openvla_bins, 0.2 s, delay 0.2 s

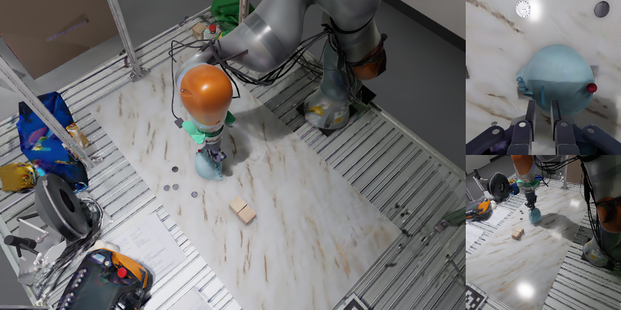R -73 3 1106, -2 45 89, -62 -70 34, 19. Camera 1121, 2 -45 -89

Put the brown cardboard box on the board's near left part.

130 129 121 127 133 142 198
